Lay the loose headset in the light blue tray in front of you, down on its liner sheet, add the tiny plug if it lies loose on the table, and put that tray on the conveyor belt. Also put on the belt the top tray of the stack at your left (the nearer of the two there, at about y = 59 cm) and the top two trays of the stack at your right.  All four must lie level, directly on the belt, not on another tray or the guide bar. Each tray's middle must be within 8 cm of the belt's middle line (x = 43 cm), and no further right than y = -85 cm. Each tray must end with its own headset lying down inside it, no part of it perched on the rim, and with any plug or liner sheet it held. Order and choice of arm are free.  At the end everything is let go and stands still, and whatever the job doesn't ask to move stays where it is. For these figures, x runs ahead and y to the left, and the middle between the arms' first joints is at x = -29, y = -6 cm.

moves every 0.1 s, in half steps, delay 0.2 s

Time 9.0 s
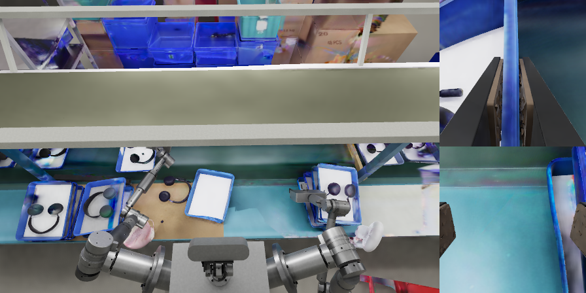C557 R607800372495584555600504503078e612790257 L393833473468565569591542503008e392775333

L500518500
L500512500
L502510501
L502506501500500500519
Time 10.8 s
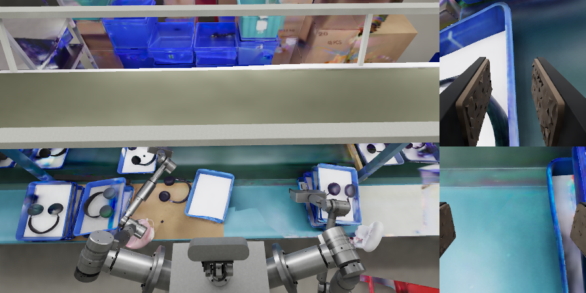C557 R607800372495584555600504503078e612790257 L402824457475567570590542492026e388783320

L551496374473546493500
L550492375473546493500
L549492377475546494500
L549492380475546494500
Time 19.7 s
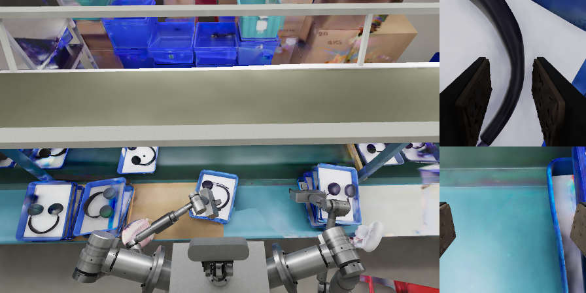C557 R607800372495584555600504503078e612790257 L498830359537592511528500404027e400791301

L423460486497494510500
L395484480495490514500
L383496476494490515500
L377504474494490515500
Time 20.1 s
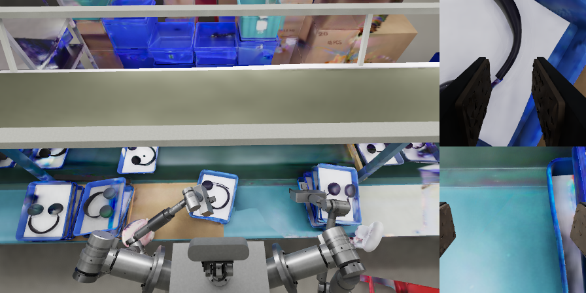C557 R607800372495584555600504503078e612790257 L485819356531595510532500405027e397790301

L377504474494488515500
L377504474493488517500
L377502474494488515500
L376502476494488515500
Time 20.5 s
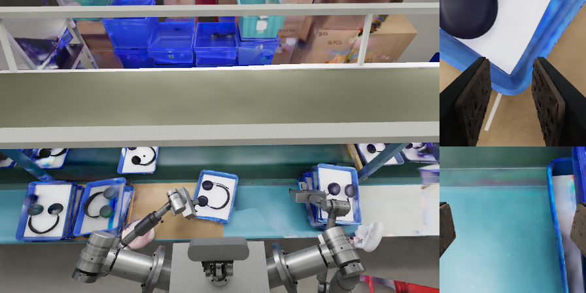C557 R607800372495584555600504503078e612790257 L459819351518598508540500408027e385791295

L376502473493490517500
L391510477495492514500
L398520480494492511500
L419538482495494506500
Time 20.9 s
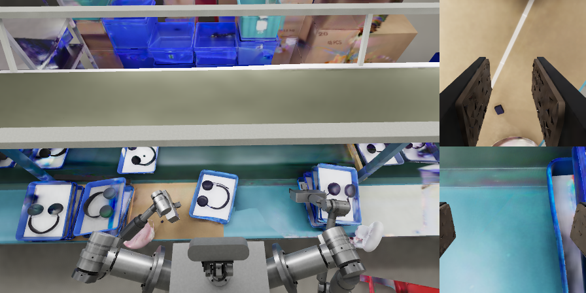C557 R607800372495584555600504503078e612790257 L434820346507600504547501412027e373789287

L436552485
L458542489
L472530491
L488514496
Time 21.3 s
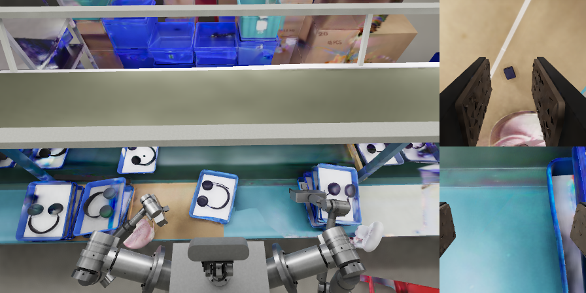C557 R607800372495584555600504503078e612790257 L420829342505600502549500413027e364786277

L495506496
hold
hold
L497508500499488504500
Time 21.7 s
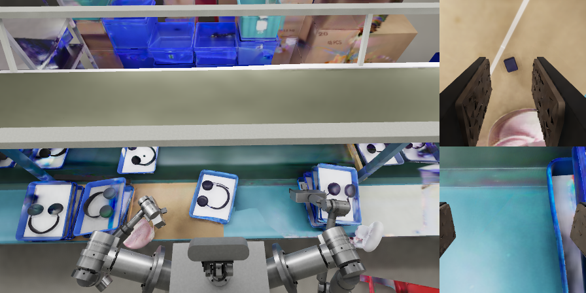C557 R607800372495584555600504503078e612790257 L419830342505600502549500413027e363786275

L494516501497474508500
L496530499494472508500
L498544499495474506500
L500542500498488503500
L501538498
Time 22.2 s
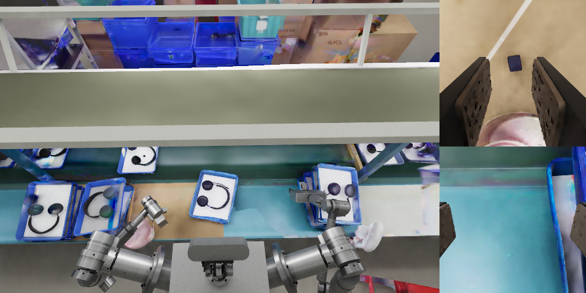C557 R607800372495584555600504503078e612790257 L417837343498600500566501425026e366787274

L498526499
L498516499
L500512500
L500512500
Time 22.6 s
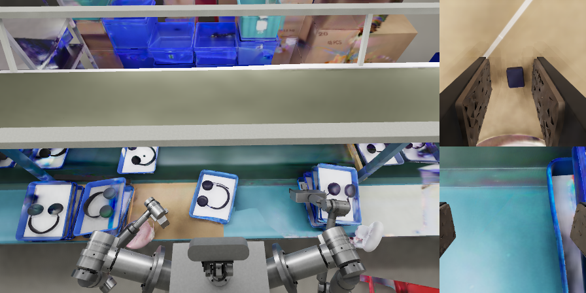C557 R607800372495584555600504503078e612790257 L417842343498600500566501425026e367787272

L500506500500500500473
L500500500500500500473
L500500500500500500489
L500502500500498500487
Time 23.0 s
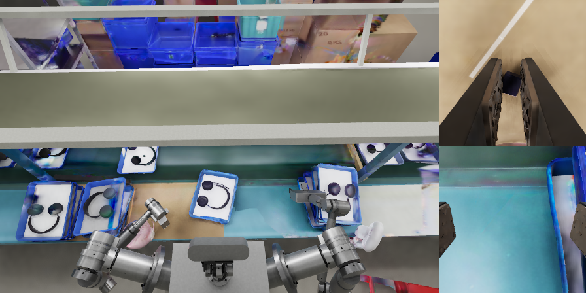C557 R607800372495584555600504503078e612790257 L418843343499600499565501424013e367787272

L500502500500498500487
L500500500500500500487
L500486500
L498472499
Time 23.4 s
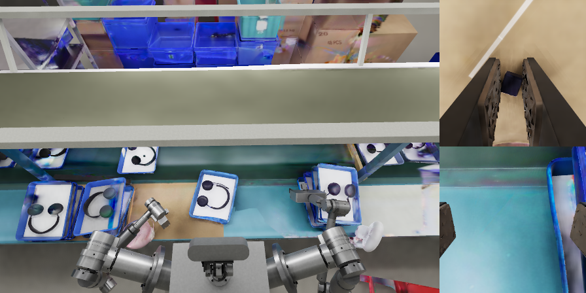C557 R607800372495584555600504503078e612790257 L418843343498600500566501425013e367787272

L504446501
L509428504
L521424513
L528426516
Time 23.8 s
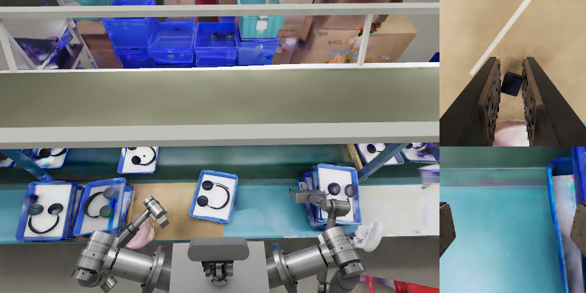C557 R607800372495584555600504503078e612790257 L418833342498600499566501425013e368788276

L525446513
L517466510
L509484504
L503494502
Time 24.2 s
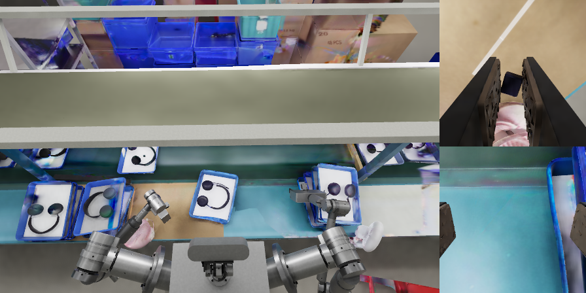C557 R607800372495584555600504503078e612790257 L422822345498600499566501425013e373789284

hold
hold
L514500505
L524500511502502497490
L551500525506504492490
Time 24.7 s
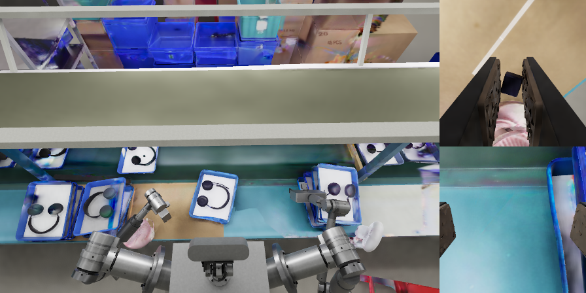C557 R607800372495584555600504503078e612790257 L424821346498600500566501425013e376790287

L577500537507506490490
L600498546509508487490
L608496552511508486490
L614498554511508486490
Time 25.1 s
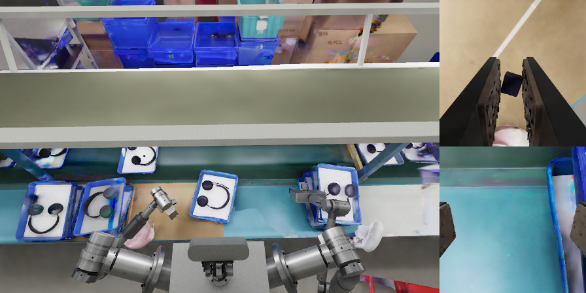C557 R607800372495584555600504503078e612790257 L438821352505600504563500422013e382791292

L615498553511508486490
L614496551511508486490
L612496553511508486490
L614496554512508484490
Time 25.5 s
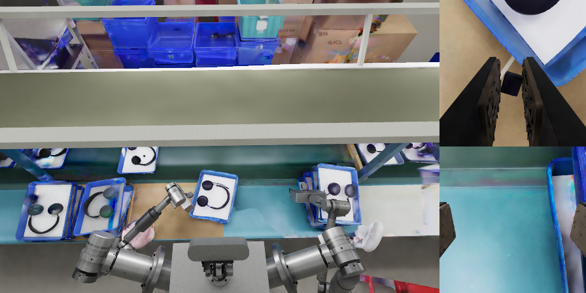C557 R607800372495584555600504503078e612790257 L462821364516598511558500419013e392790301

L612496553512508484490
L603502549509508487490
L592506543508506489490
L560526527506504492490
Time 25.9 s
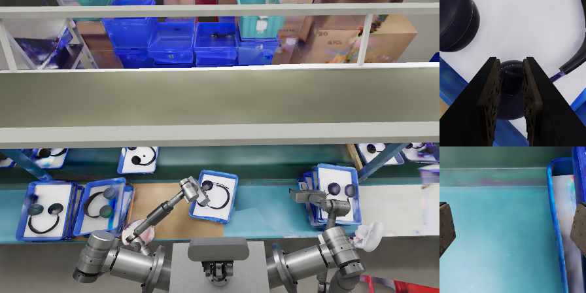C557 R607800372495584555600504503078e612790257 L488822376529594518554500416013e402789307

L526544509
L506554502
L502558501
L498548499
